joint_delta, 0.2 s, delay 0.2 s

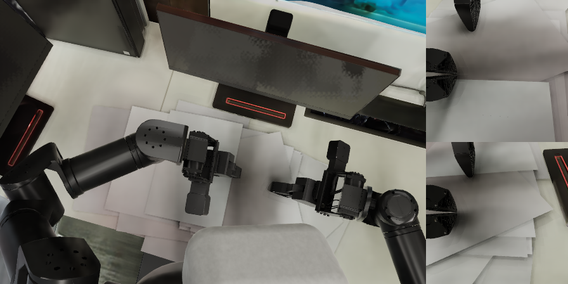R joints -7 -37 25 -100 -114 60 -42, 290 -74 26, 3 58 -81, -4 -81 -58, 0. L joints -29 41 -59 -104 -54 -34 -59, 305 31 27, 2 -38 -92, -2 92 -38, 0. Camera 146 54 1129, 21 5 -98, 22 -98 0

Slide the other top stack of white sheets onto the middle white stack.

R500500502501501499494500 L505527507493502490515500
